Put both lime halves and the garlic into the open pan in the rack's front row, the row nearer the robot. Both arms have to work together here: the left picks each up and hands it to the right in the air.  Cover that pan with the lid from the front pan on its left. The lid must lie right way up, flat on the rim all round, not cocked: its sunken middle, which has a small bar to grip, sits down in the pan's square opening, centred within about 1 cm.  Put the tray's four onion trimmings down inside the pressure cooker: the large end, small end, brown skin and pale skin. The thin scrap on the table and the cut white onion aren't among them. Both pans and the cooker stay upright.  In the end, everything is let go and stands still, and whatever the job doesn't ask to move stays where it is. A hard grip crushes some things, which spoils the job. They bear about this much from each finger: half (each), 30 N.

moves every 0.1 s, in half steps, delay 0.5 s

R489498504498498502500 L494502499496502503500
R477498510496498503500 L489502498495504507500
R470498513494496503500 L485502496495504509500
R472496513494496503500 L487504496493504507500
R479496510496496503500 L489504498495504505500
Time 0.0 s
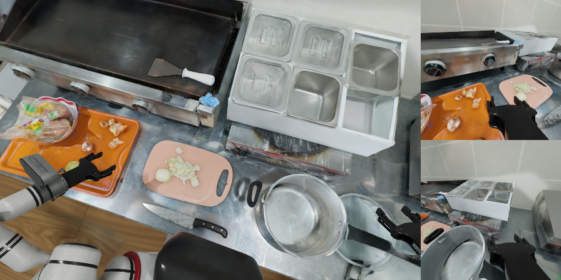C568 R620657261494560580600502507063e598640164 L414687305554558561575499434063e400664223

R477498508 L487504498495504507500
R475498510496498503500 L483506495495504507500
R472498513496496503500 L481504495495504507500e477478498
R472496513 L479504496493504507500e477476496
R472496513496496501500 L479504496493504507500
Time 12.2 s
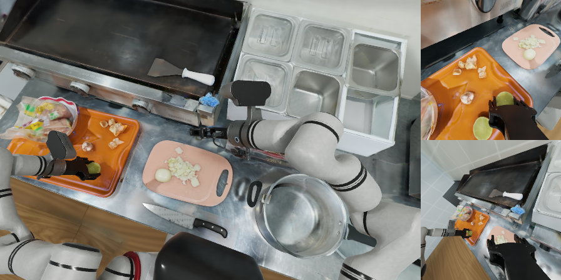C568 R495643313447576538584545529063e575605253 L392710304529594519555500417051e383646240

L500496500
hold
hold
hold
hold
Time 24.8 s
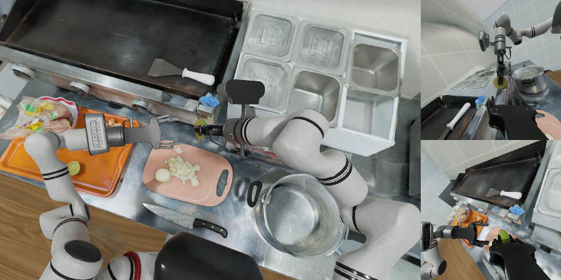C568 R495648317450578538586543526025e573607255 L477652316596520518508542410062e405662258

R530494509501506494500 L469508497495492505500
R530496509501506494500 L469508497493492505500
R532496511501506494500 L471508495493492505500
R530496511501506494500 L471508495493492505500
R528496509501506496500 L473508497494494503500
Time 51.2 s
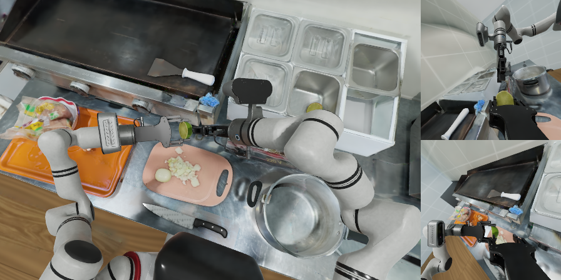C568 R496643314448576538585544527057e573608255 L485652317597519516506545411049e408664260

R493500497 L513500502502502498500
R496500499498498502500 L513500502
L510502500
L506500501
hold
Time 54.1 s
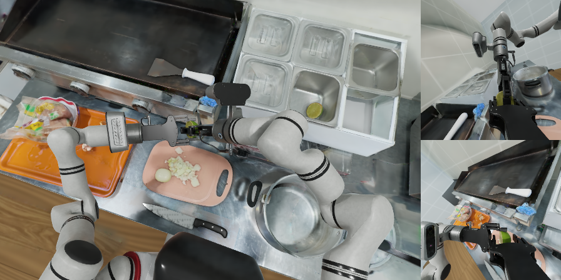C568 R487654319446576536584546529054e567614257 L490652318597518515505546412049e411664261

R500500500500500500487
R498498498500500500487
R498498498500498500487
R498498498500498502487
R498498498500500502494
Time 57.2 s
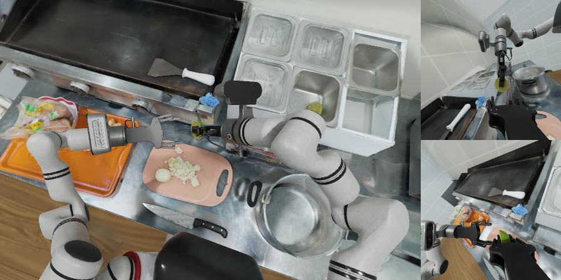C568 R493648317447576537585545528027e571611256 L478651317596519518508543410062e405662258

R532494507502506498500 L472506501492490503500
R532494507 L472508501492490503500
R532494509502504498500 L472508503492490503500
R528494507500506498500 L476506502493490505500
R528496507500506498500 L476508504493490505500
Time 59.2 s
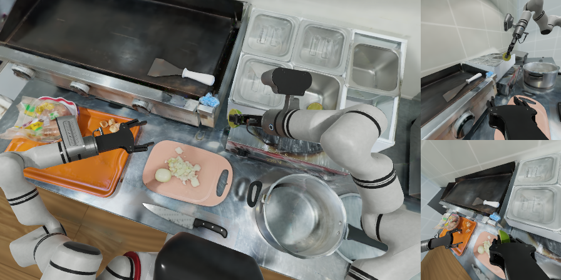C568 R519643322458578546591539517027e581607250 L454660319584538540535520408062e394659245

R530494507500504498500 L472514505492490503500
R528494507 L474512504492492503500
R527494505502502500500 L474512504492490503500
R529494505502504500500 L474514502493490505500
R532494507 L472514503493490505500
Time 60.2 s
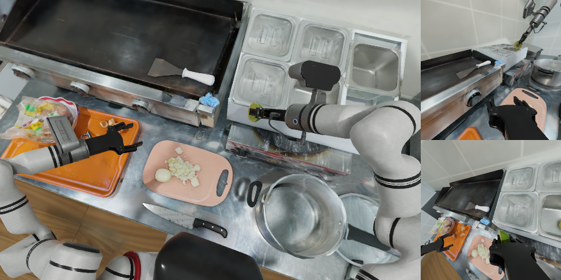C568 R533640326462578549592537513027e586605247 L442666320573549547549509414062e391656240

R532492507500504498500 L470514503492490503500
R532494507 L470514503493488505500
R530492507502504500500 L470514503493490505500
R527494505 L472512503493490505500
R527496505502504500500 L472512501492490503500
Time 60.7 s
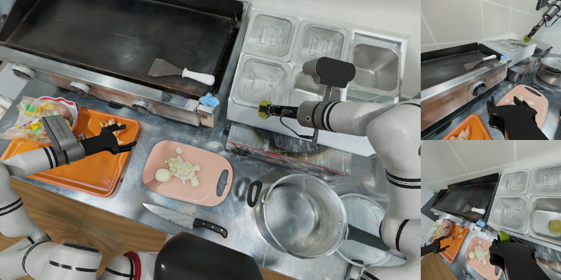C568 R540639327463578551592537511027e587604246 L436670321567555550557505418062e389655238

R530496507500504498500 L472514501493490505500
R532496509502504498500 L468514502493490505500
R530496509502504498500 L470512501493490505500
R530498507502504498500 L470514501492488503500
R530498509500506498500 L470514501492490503500
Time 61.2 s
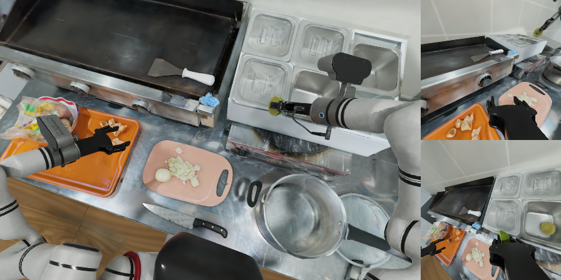C568 R547638329465578552593536509027e588603245 L429673322561560552564502423062e388653237

R530500511500506498500 L472512501493490505496
R528502511501506496500 L470512501493490505500
R526504512501504496500 L470512501493490505500
R529504513502504498500 L469512499492488503500
R531504513502506498500 L471512499492490503500
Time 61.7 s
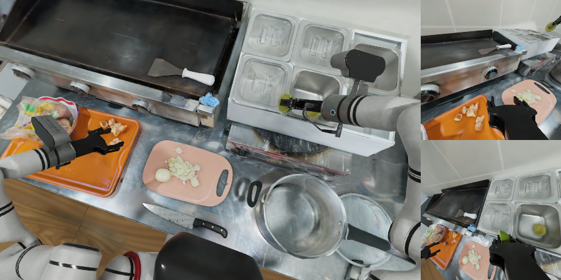C568 R554637331468578554594535506027e589602244 L422676322554565554571499430062e387651235

R526504512501506496500 L470512501493490505500
R527508514499506496500 L470512501493490505500
R525510516499506494500 L469510499493490505500
R521514517501506494500 L469510499492488503500
R519514517501506496500 L469510499492488503500
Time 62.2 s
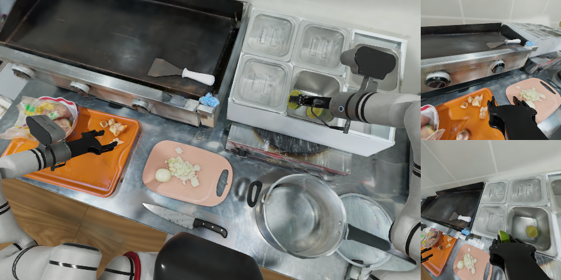C568 R561638334472578555595532502027e588601244 L415679322547570554577497437059e385650235

R523516514501506496500 L469512499493490505500
R520514513499506494500 L473510499495492505500
R517516515499506494500 L473510499494490503500
R515518518501506494500 L471510499492488503500
R515520516501506494500 L469510499493488505500
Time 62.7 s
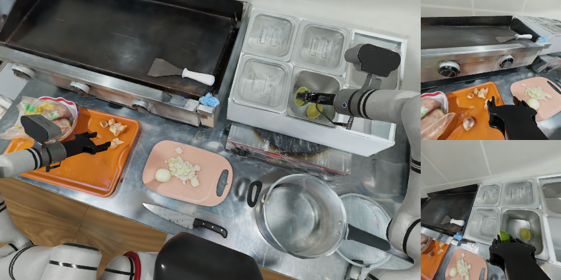C568 R567640337478579557596528497027e587601245 L408682323540575553583495445059e384648235

R517522515499506494500 L471508499493490505500
R515522516499506496500 L471510499492490503500
R513518516501506496500 L474508500492490503500
R511522514501504496500 L476508500493490505500
R510526512499504494500 L476508500493490505500
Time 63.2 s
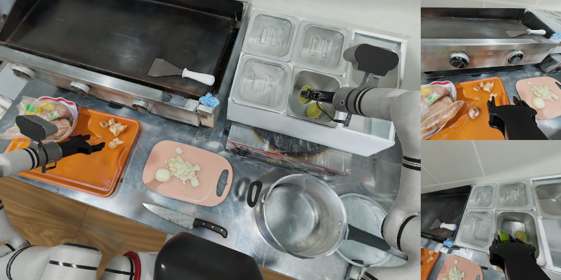C568 R572644341485580558597524492027e586602246 L401685322532579552588494454059e383646235

R508528513499506494500 L474510500493490505500
R509526515499506494500 L474510500494490503500
R506526513499504494500 L474510500494490503500
R508524511501504496500 L476508500492490503500
R504524510 L476510500493490505500
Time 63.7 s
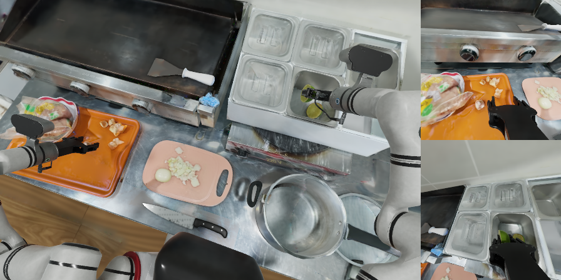C568 R575649345491580559597520487027e584604248 L395687322525583550593494463059e382644236

R505528507500502498500 L474512500493488505500
R501528508 L472514501493488505500
R501528508500502498500 L472512503493488505500
R503528506 L472512503492488503500
R503518504 L484506503496494503500
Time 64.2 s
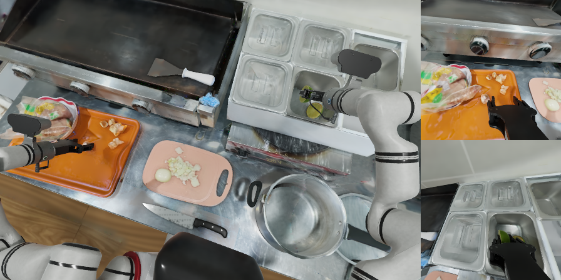C568 R577655348497580559597516483027e583606250 L389690322518587546596495472059e381643238

R501514504 L487508504496494503500
R501516504 L487514504494492503500
R501518504 L485516505492490503500
R503518504 L487514506494492503500
R503516504 L487510506497492505500
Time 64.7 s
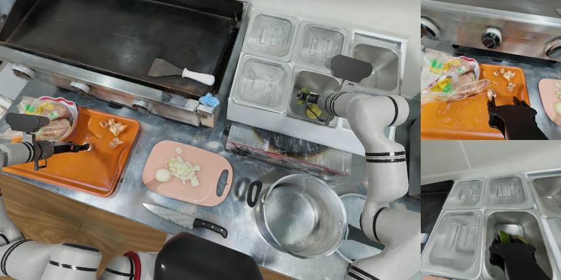C568 R577661350499581559597515482027e582609250 L382694322511590542598496483059e381641240

R502514502 L487510504496492503500
R502512502 L489510504496494503500
R502512502 L490510502496496503500
R502510502 L494504503
R502508500 L496504503498498502500
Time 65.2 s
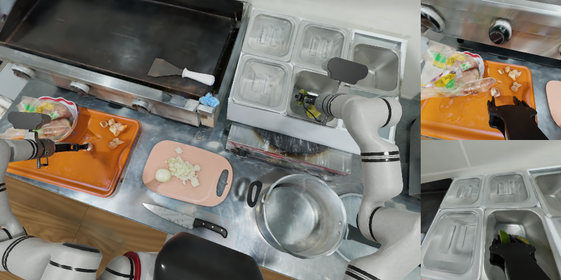C568 R577664351499580559597515482027e582611251 L379698323506592538600498491059e381641243

R502506500 L497506505
R502506502 L497508505
R502506502 L499508504500498500500
R500508502 L499510504
R500506502 L499510504
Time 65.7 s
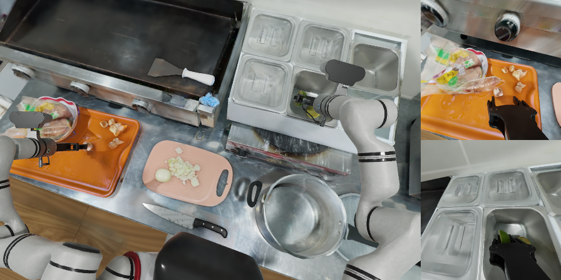C568 R577666351499580559597515482027e581612251 L377700323503593536600499495059e382641245

R502508500 L498510502498498500500
R502508500 L501510504e506508511
R502508500 L501508504
R500506502 L501508504
R500506502 L499508504498498500500
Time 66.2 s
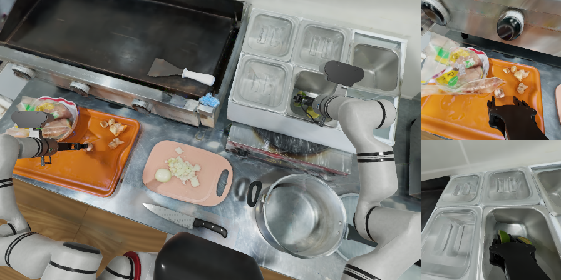C568 R577667351499580559597515482027e581613251 L377702324502593536600500496059e382642246

R500504502 L500506502
R500502500
hold
hold
R504502499
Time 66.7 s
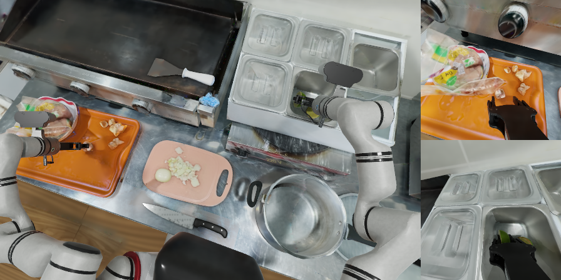C568 R577669352499580559597515482027e581614251 L377704325501594535600500497059e383643247

hold
hold
hold
hold
R500500500500502498515 L499512504
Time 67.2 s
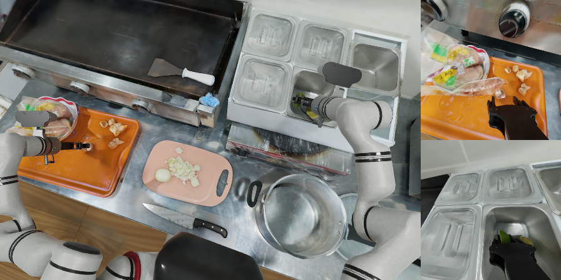C568 R577669352499581559597515482027e581614251 L377705325501594534600500498059e384644248

R500500500500502498515 L497524507
R498498500500498500511 L499530506
L501520506
L501520508
L500524510
L499524508
R500490498 L500522510
R499482496 L502524512
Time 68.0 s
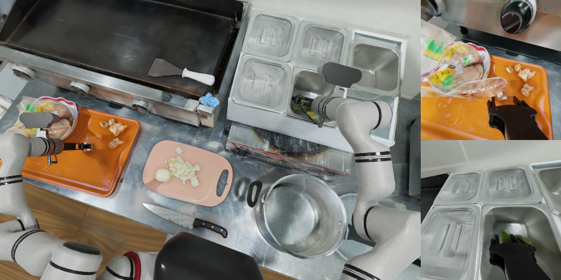C568 R578669352499581559597514482040e581614251 L376709326501594534600500498059e385645248

R500480498 L501520508
R499478496 L501514506
R499474494 L499510506
R501468494 L501510506
R501478496 L501506504
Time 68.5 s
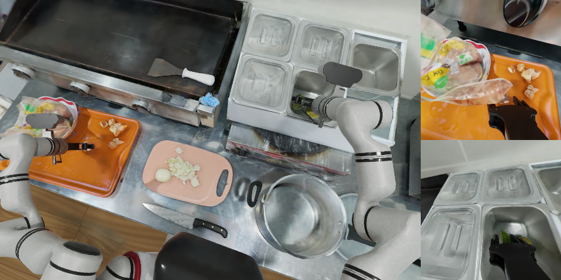C568 R578668351499581559597514482040e581613251 L376715328501594534600500498059e386647249

R501478494 L500504502500500500494
R499474492 L500502500500500500494
R499468494 L500502500500500500487
R499478496 L500500500500500500487
R499480494 L500500500500500500487
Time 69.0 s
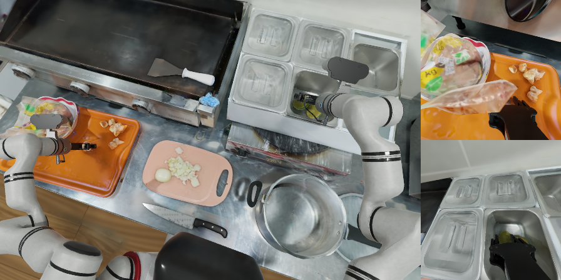C568 R578663350499581559597514482040e582610251 L376718330501594534600500498059e388648250

R498476490 L500500500500500500487
R498470488 L500500502500500500487
R499480492500502498500 L500500502500500500494
R496484487 L500500500500500500494
R493486481 L498500500500500500494
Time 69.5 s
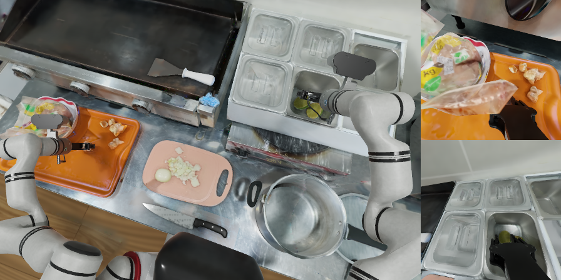C568 R577657348499581559597514482040e582607250 L376719330501594534600500498042e388649251

R496486476 L498500500500500500504
R499492484500500498500
R495494483 L500500500
R490496477498500498500
R492498475497500496500
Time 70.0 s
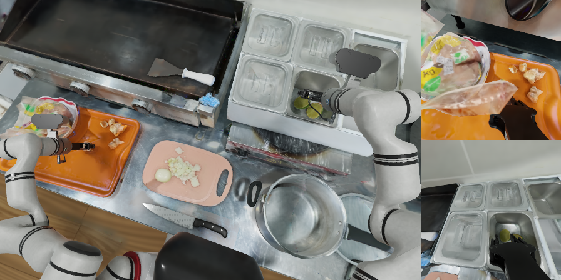C568 R576652345500581559597513481040e583605249 L376719330501594534600500498041e388649251

R493498483
R493498483 L500496500
R491498481498502498500 L500490500
R489496482 L500488500
R489496484499500496500 L500488502
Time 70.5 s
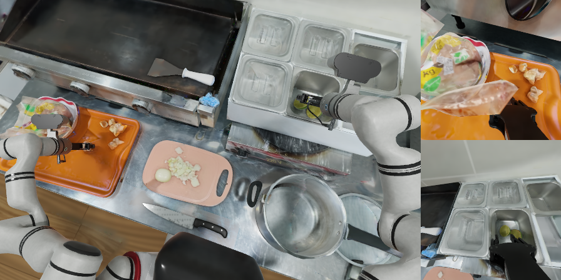C568 R573649340501581558597512481040e586604247 L376719330501594534600500498041e388649251

R490494488 L500486500
R492494489 L500482500
R494492491499500496500 L500482498
R492492491 L500486498
R493492493 L500488498
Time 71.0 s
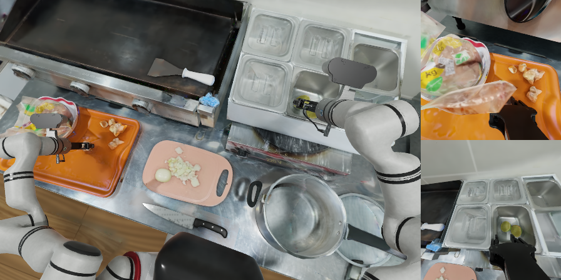C568 R570649336503582558597511480040e587603246 L376718330501594534600500498041e387648251

R495494493 L500488498
R495494493 L500488498
R495496495 L500488498
R497496496500500498500 L500488498
R498496498 L500490498
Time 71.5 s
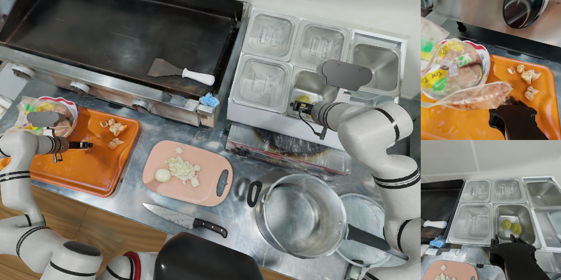C568 R567647333505582557598508480040e587602246 L376714329501594534600500498041e387647251

R498496498 L500490498
R497498496 L500488498
R497498496 L500488498
R500496498 L500488498
R499496496500500498500 L499490496
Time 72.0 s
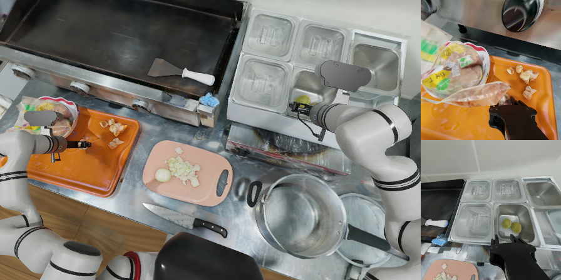C568 R566646332505582557598508480040e587601246 L376712329501594534600500498041e386646250

R497496496 L500488498
L500492498
L500496500
hold
hold
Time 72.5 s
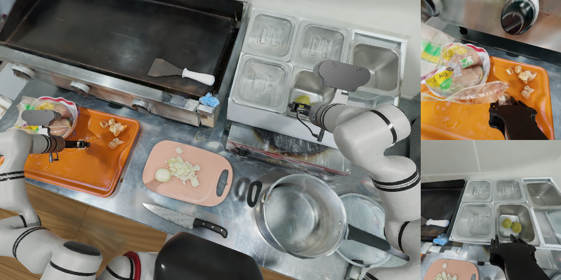C568 R565645332506582557598507480040e587601246 L376709328501594534600500498041e385645250

hold
R496500499498498500500 L506488497506504499500
R491500497498496502500 L509476494512506498500
R487500498499494504500 L509476492514506498500
R491502497 L505488493508502499500
R487500498501496504500 L512494490508504499500
R481500497501496504500 L522494486513508496500
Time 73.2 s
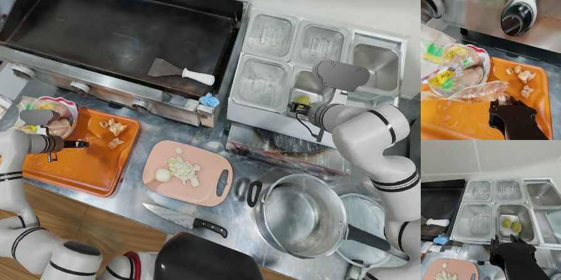C568 R565645331506582557598506481040e586600246 L376707328501594535600500497041e385645249

R477498496499494504500 L526496483515508495500
R475500496499494504500 L523498482515506495500
R479500497 L516498489511504496500
R481500497501496504500 L516502487510504496500
R479500496499494504500 L522500488512508498500
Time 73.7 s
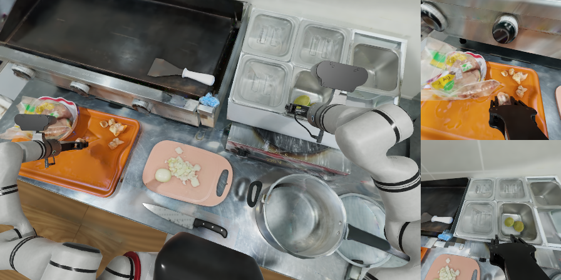C568 R562645330502583556598508484040e587601246 L379703326504590544600499492041e384647242

R477502496499494504500 L526504483511506496500
R477502496 L526504483513506496500
R477500496499496504500 L526504485513506496500
R477500496499494504500 L526504485511506496500
R479500496 L526502487512508498500
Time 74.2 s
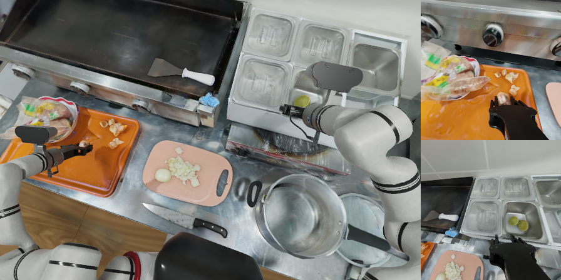C568 R558644330498583556599511488040e586601246 L384702323510584554599498485041e387652231

R477500496500496502500 L526502487511508496500
R477500496499494504500 L526502487511508496500
R477500496499494504500 L527502489511506496500
R485500496 L519502493508504497500
R483500497 L519502493508506497500
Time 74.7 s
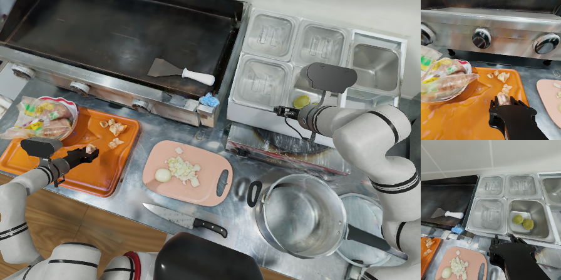C568 R553645328494583555599514491040e586601246 L391702319516577562598498478041e392657221

R479500496501496504500 L525500494510508498500
R477500496499494504500 L529500493510508496500
R479502496 L529498493510510496500
R477500496499496504500 L529500493510510496500
R483500497 L519502495506506497500
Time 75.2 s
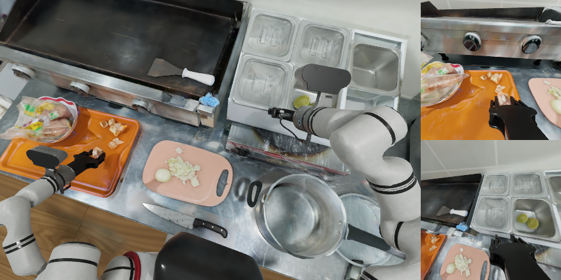C568 R549645327490583555599516494040e585601247 L397703317522571567596498471041e398661215

R485500496 L520498497506506497500
R481500497500496502500 L526494500506510499500
R477500496500494502500 L530494499508512497500
R477500496501496504500 L532494498508512497500
R475500496499496504500 L532494498506512497500
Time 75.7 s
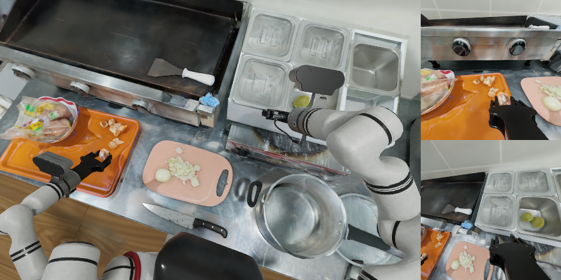C568 R545644326487583554598518497040e585602247 L404702315529565570593500463041e403663211

R483500497 L522496500504508497500
R483500497500496502500 L521494503504508497500
R481500495501496504500 L527490505506512499500
R479500496499496504500 L531486505506514499500
R481500497499496504500 L529486505504514499500
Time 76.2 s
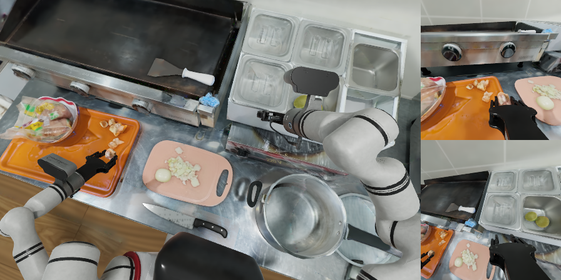C568 R541645325484583553598520499040e584602248 L410701315536560571589501454041e404664211

R479500496 L529488505504514499500
R481500497500496502500 L523490504504512499500
R481500497500496502517 L523488504504510499500
R481500497499496504517 L525484506504512499500
R479498496499496504511 L528482507506514499500
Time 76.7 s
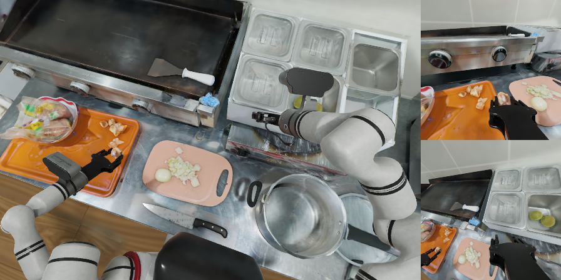C568 R537644325481583552598522501040e583602248 L416699315543557570584502446041e404664212

R479498496501496504500 L526484508506512499500
R479498496501496504500 L527484505504512499500
R479500497499496504500 L527484505504514501500
R481500497 L525482506504512501500
R479500496501496504500 L525482506504512499500
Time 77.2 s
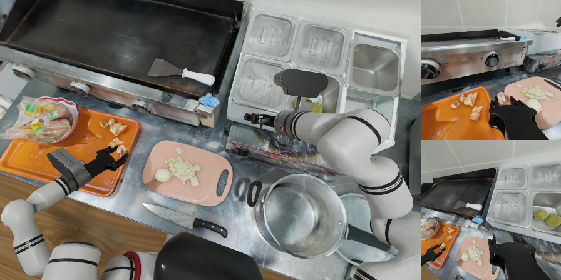C568 R534645324478583551597524504056e583603249 L422695316551554567578504437041e402664215

R479500496501494504500 L525482504504512499500
R483500497 L525482504504512499500
R483500497498496502500 L525482506504512499500
R481498497 L525482506504512499500
R483500497501498504500 L519486503504510499500
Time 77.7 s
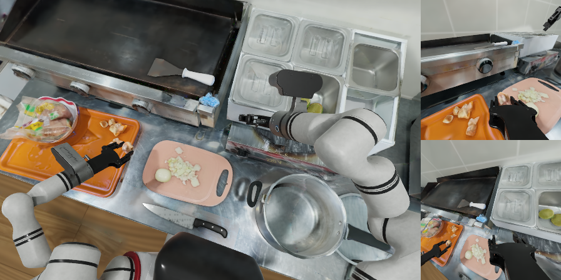C568 R529644323475583550596526506057e582603250 L428691318558552563571507430041e400663219

R485500496501498504500 L519486503504510499500
R485500496498496502500 L523484502504510499500
R481498495498496502500 L527480503506512499500
R481500495499496504500 L527480501506512499500
R481500495 L525480502504510499500
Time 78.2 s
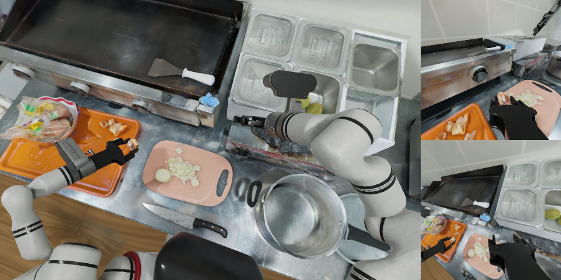C568 R526644322472582549596528509057e581603250 L434687319564550559564509424041e398662223

R481500497501496504500 L525480502504510499500
R483498497 L521484503506510499500
R485500496 L521484503506510499500
R483500495498496502500 L522482500504510499500
R481500495 L526478500506512499500
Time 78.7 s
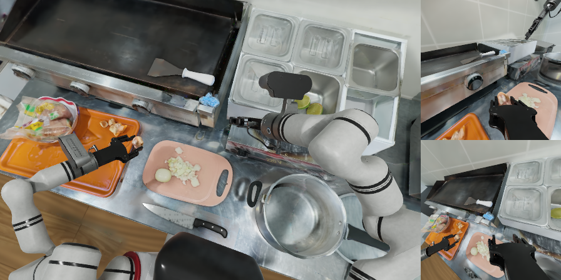C568 R523644321469582548595530510057e580604251 L439683320569547555557511419041e396662227

R481498497499496504500 L526480500506512499500
R481498497 L524480500506510497500
R483498497501496504500 L524480500506510497500
R483500497 L522482500506510499500
R483500497 L522482500506510499500
